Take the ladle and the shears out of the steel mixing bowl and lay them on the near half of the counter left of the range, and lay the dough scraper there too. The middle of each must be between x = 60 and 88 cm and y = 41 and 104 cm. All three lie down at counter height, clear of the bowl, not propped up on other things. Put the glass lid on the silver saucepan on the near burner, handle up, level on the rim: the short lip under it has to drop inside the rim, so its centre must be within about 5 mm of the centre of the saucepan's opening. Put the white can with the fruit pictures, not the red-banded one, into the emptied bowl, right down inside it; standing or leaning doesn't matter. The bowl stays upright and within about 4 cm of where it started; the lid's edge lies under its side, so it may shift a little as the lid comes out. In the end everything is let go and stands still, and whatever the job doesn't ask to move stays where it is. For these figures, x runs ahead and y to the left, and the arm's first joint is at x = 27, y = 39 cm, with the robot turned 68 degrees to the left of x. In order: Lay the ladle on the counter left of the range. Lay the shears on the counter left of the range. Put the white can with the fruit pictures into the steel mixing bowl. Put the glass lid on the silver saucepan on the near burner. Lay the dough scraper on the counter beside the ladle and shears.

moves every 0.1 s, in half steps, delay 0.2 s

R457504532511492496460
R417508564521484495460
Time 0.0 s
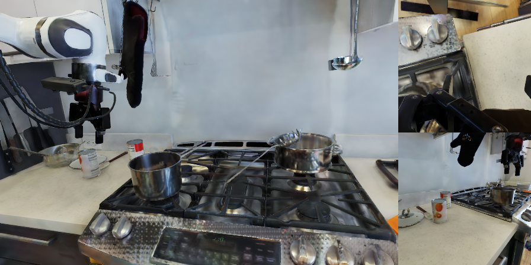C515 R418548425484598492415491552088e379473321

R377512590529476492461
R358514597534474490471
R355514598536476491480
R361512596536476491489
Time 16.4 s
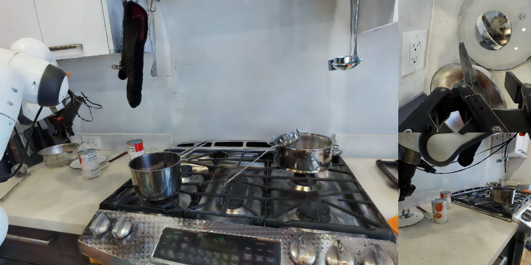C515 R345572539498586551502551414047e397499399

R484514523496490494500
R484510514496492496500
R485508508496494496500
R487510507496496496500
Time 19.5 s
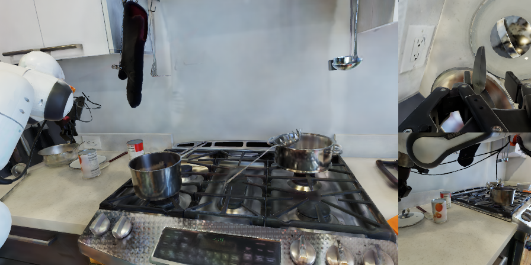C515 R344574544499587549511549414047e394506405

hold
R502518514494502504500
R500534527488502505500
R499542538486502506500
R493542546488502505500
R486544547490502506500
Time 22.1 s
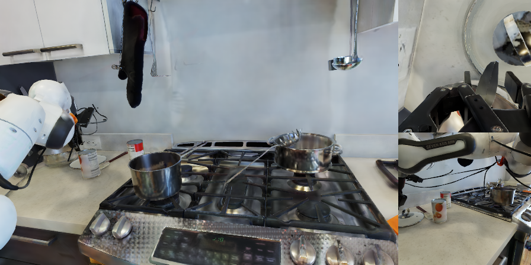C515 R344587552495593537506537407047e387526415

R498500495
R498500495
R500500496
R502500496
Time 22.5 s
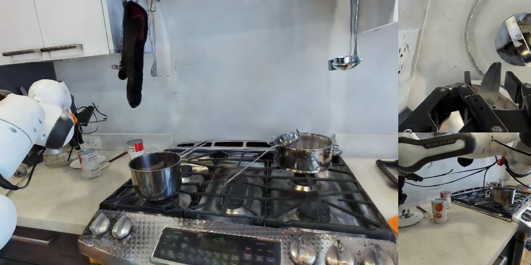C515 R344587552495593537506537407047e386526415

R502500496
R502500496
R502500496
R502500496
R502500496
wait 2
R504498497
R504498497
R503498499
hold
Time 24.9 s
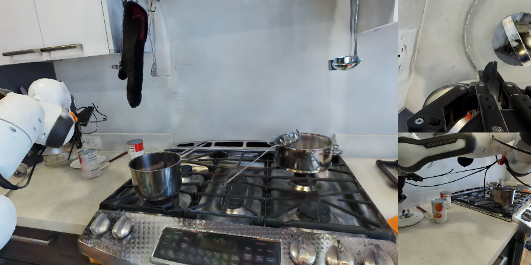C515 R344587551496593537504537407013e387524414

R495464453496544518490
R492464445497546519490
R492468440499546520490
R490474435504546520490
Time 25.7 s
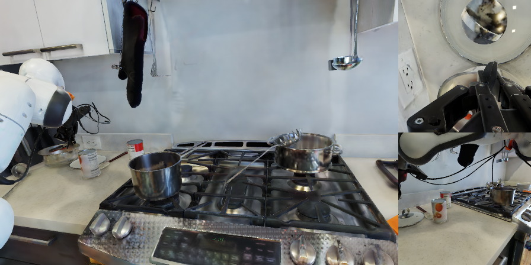C515 R340579541496591540457535417013e391508406

R486482403513546520490
R486484394514542521490
R485486387514538521490
R492488404512528517490
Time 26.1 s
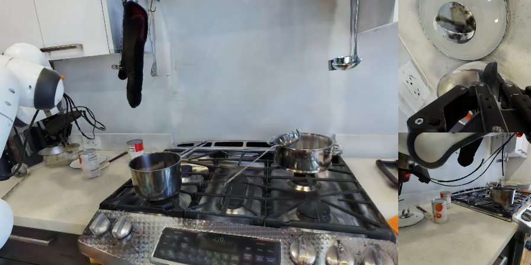C515 R336577530496588547435533432013e391497397

R497492403511526514490
R500494402511526514490
R500494411511522514490
R504500406508520511490
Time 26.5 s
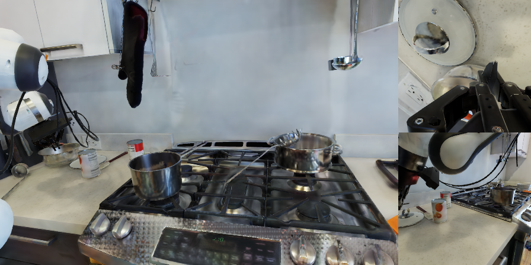C515 R334578517496586551422529444013e390487387

R508502403506518510490
R511504407504516509490
R516508405503514508490
R520510405502514505490
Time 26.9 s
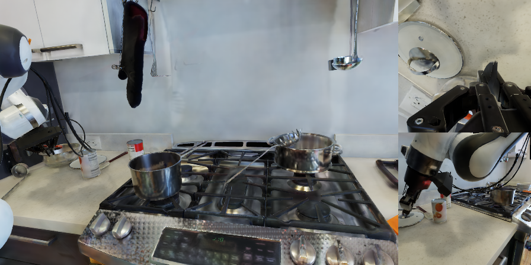C515 R335580504496585553415524454013e389481377

R523512404500514504490
R517504430501508503490
R515512434498508504490
R515520434496508503490
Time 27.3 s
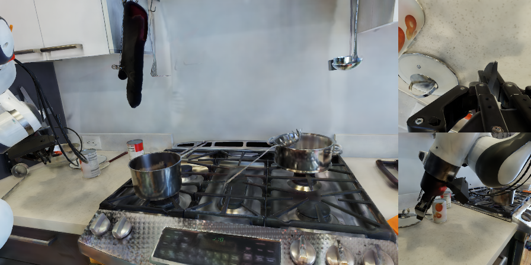C515 R338584491498586552411521460013e387477369

R516530428496508504490
R512544435495508502490
R509548446495506502490
R505546462496504500490
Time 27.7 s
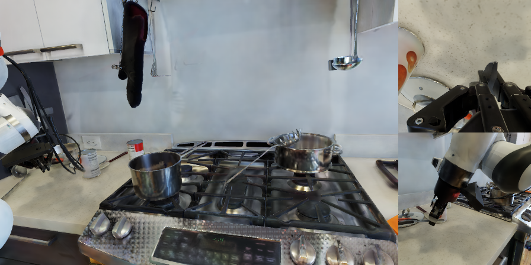C515 R342590481500587549408519465013e386475364

R500540478
R495522493
R487520503
R482522509
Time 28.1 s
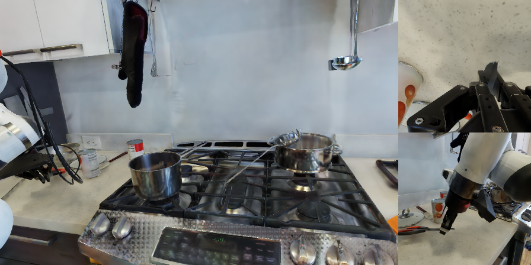C515 R345597474502589546407519468013e386475363

R480524513
R479526512
R478524513
R477522515499494502490
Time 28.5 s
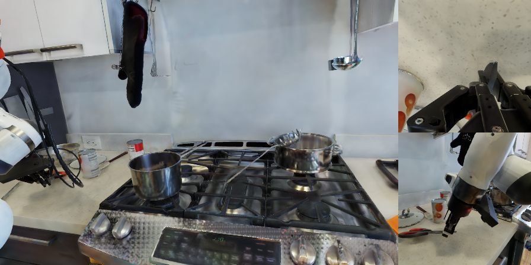C515 R346600473503589546407520468013e387475364

R476522517
R474524516
R474522516
R474518516
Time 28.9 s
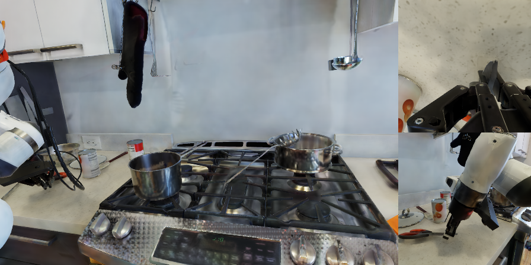C515 R346602473503588547407520468013e387476366

R473512518
R473510518
R473508518
R479508516
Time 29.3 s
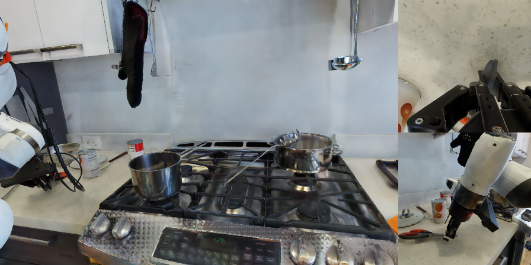C515 R346603473502589546407519468013e388476367

R485506513
R494502508
hold
hold
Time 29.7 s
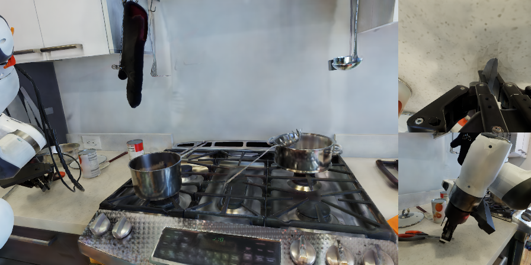C515 R343604475500589546408518466013e388477370

R504498497
R504498497
R504498497
R504496497
R504496497
R504496497
R504496497
R504496497
R504496497
R504496497
R502496496
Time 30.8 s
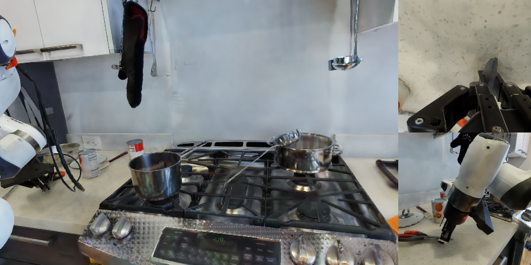C515 R343605475501589546408519466013e388478371

R502496496
R502496496
R501498498
R501498498
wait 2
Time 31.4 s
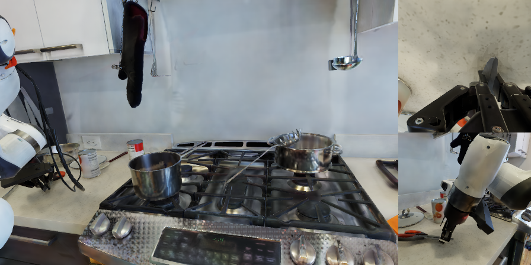C515 R343604475501589546408519466013e388477370

hold
hold
hold
R498500499501500503540
R498500499501500503540
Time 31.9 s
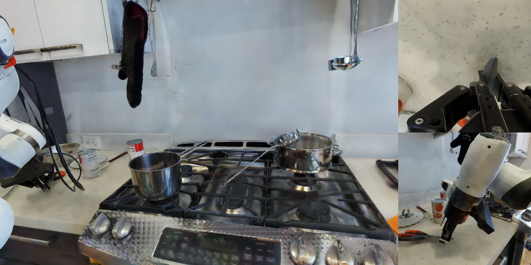C515 R343604475501589546408519466013e388477370

R498500499499500502540
R498502499500500500540
R498502499500500500540
R498502499500500500540
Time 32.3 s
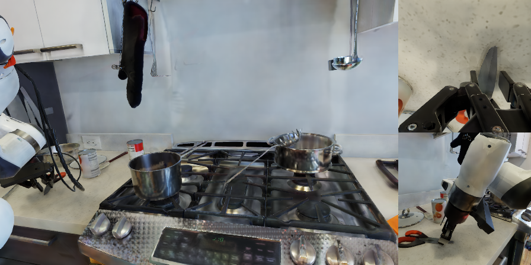C515 R343604475501589546408519466041e388477370

R498502499500500500538
R498502499500500500530
R498502499500500500521
R497502501500500500512
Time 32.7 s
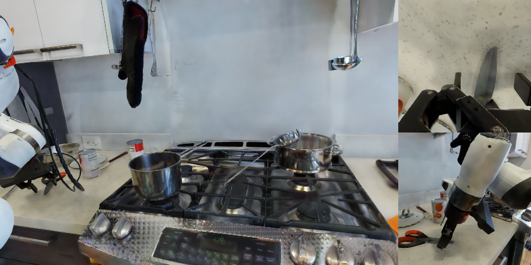C515 R343604475501589546408519466076e388477370

R499500502
hold
hold
hold
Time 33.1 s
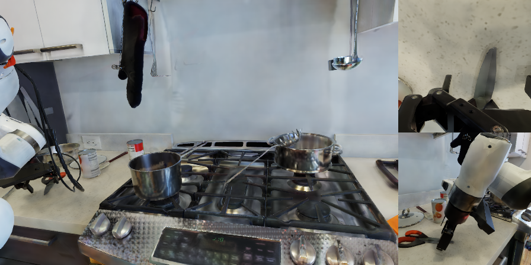C515 R343604475501589546408519467089e388477369

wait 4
R504452504502502501500
R509404509503506504500
R535378524510522507500
R563370531515536510500
R596390537519548512500
R612410540517556515500
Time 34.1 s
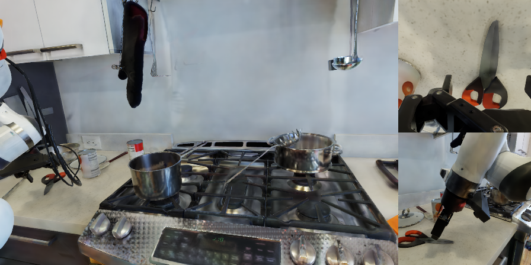C515 R345590480500587550404514476089e387475362

R627436550518560518500
R632450562517562520500
R614466559516552517500
R592476557513540515500
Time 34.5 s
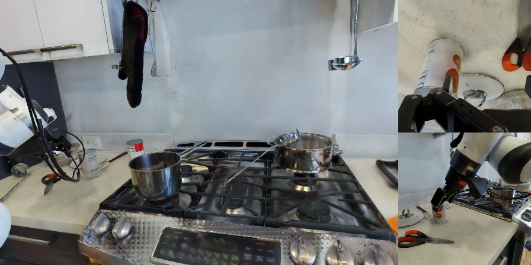C515 R362577488509581558400507505089e387473355

R552488539508524511500
R522500527504512506500
R504506518500506504500
R502508514
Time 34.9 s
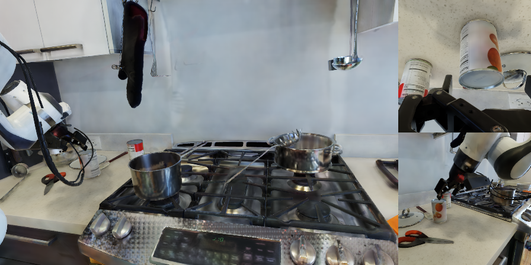C515 R373573493514578561402501522089e388473355

R500508513
R500508513
R501508512
R502506510
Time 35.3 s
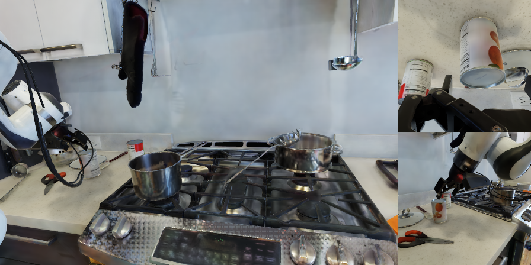C515 R373573494514578561403500523089e388473356

R502504505
hold
hold
R500498496
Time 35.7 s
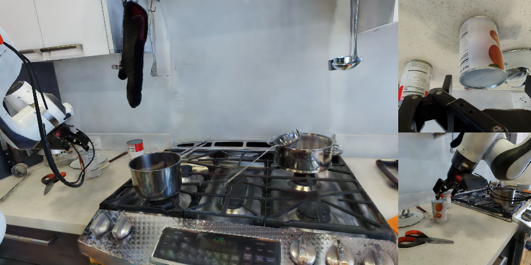C515 R373574495513579560403499523089e389473358

R502498496
R502498496
R504498497
R504496497
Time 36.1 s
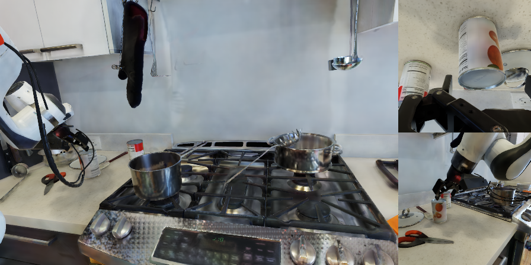C515 R373574495514579560403499523089e389473358

R502496496
R502496496
R502496496
R502496496
R502498496
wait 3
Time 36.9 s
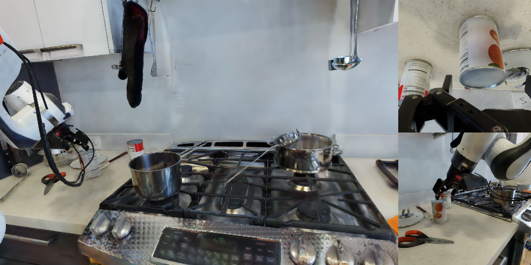C515 R373574495514579560403500523089e389473358

R500502496
R504520520
R507536544
R507542553
R506552563
R503556566
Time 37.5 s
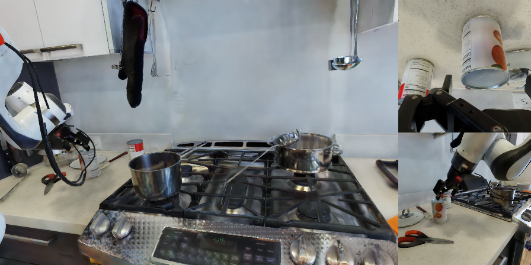C515 R374576496516578560403502523089e390474361

R503556562
R499544551
R497538546
R496532540
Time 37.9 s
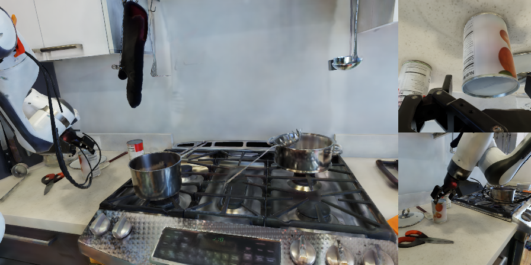C515 R376582502515579560403502522089e393477368

R495530538
R495530533
R495530533
R494530530
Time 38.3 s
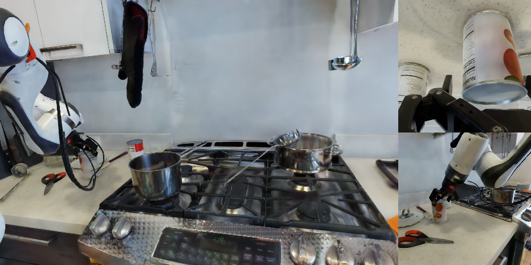C515 R377585505515579560403501523089e395479373

R494530530
R493526528
R492522525
R491518522
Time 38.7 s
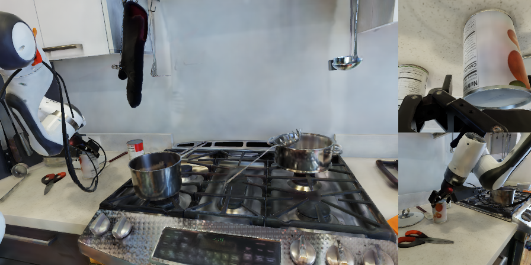C515 R377587507515579560403501523089e396480375

R490516520
R491514518
R492514516
R493514514
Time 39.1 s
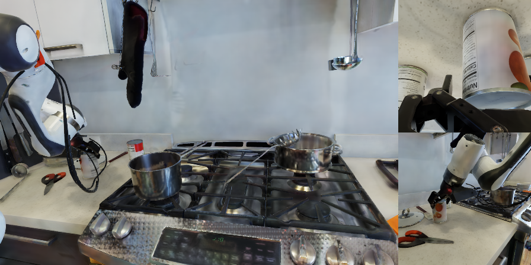C515 R377588508515579560403501523089e397481377

R495510511
R497506505
hold
hold
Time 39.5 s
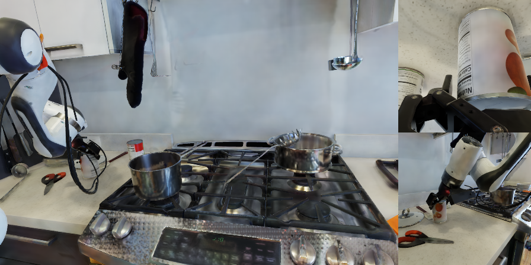C515 R376590510514579560403500523089e397482379

R501496498
R502496496
R500496496
R500496496
R500496496
R500496496
R500496496
R500496496
R500496496
R500498496
R500498496
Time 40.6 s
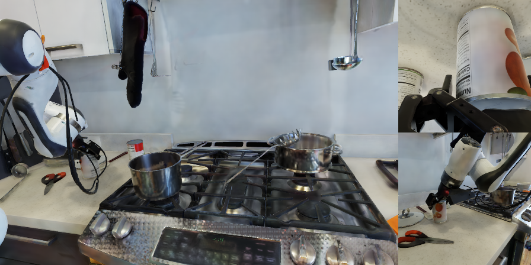C515 R376589510514579560403500523089e397482379

R500500496
R500502496
R500502496
R500502496
hold
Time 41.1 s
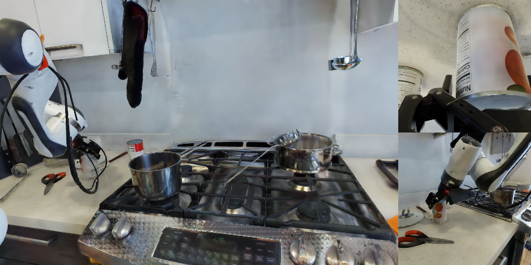C515 R376589510514579560403500523089e397482379

hold
hold
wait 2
R500500500500500500460
R500500500500500500460
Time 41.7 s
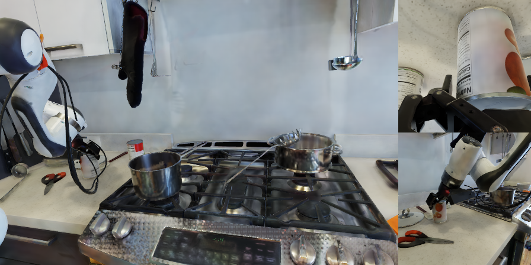C515 R376589510514579560403500523089e397482379

R500500500500500500460
R500500500500500500460
R487472504500498500460
R471444508500498500460
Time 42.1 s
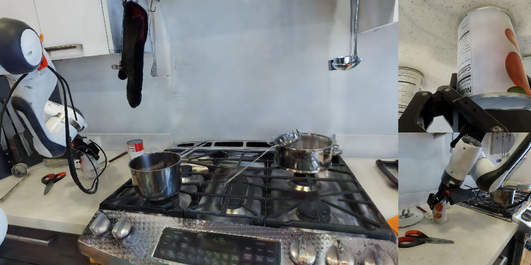C515 R376589510514579560403500523075e397482378

R444422528501492498490
R425402547504484497490
R421402564506482496490
R426410573505480498490
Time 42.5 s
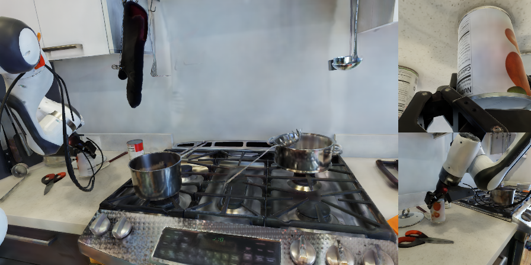C515 R369584510512580559402499521075e395481378

R431422575504482497490
R431434580503480499490
R427444584503480499490
R425450588504480502490
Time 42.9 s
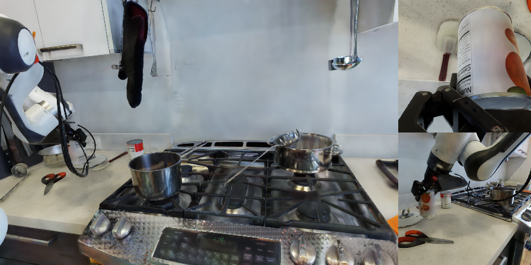C515 R359573517508579561401500512075e394481378

R423458591504480502490
R421462595504480502490
R423464596503482504490
R421470599503482504490
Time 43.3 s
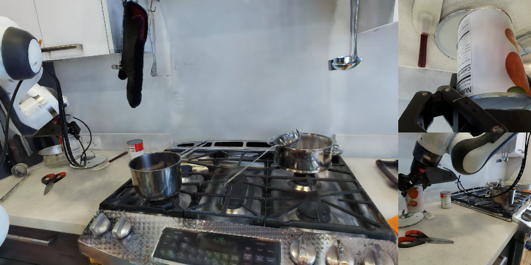C515 R349568524503578563400501503075e393485384

R420476601503480504490
R420480601503480504490
R420484603503480504490
R419486605503482504490
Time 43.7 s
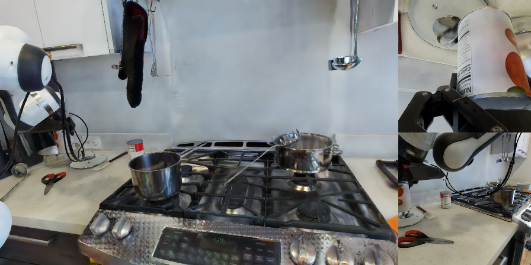C515 R338565533498578563400501495075e392491392

R421488606503482504490
R421500604503482504490
R424512603503484504490
R437516591502486505490
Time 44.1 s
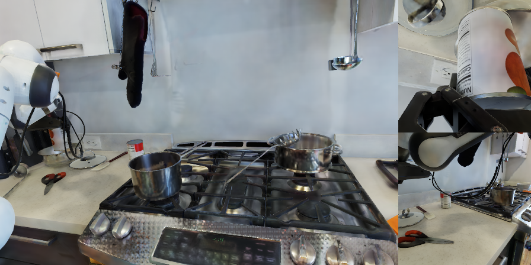C515 R327565543492578563401502486075e388501401

R450538582500490504490
R463554571498494504490
R473560563
R479560555
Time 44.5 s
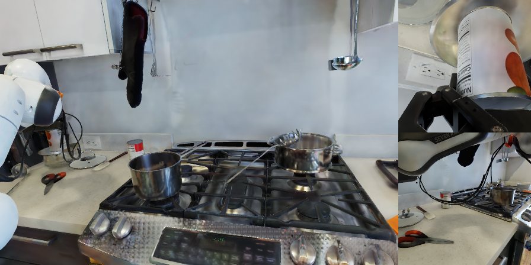C515 R318571551489578561402501481075e383513409

R488550547
R493538541503498499490
R496526536
R497508532
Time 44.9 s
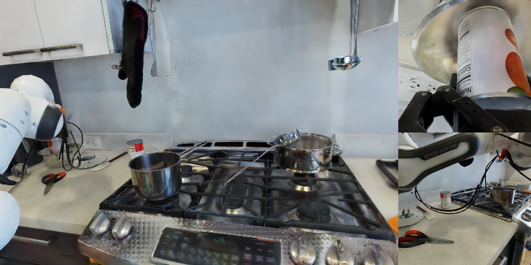C515 R315582554488580559402499480075e380522413

R499504529
R502502528
R503504526
R503508526
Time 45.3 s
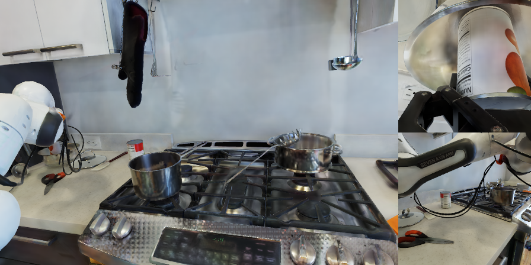C515 R315586555487580558402499480075e379525414

R501508525506500501490
R501508525506500501490
R498502526508500502490
R499498524506500501490
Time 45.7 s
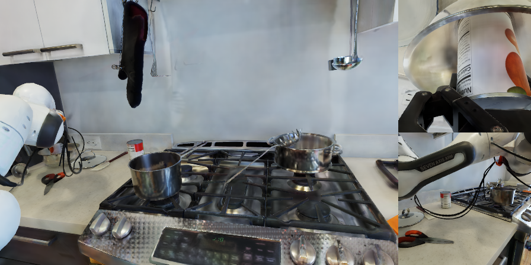C515 R315588555488581558402500480076e379526414

R499498524506500501490
R499498524506500501490
R499498524506500501490
R500498522506500501490
R501498521506498501490
